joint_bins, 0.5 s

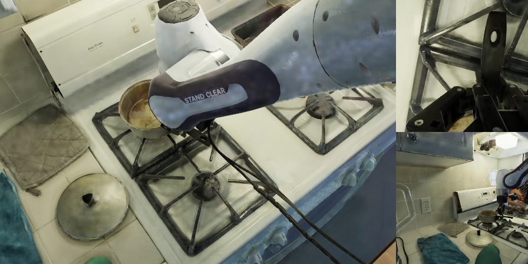R joints 5 25 2 -111 -2 136 -6, 618 78 57, -1 0 -100, -26 97 0, 19. Camera 227 333 763, 43 -33 -84, -60 -80 0

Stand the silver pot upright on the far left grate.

129 128 128 128 128 128 128 0
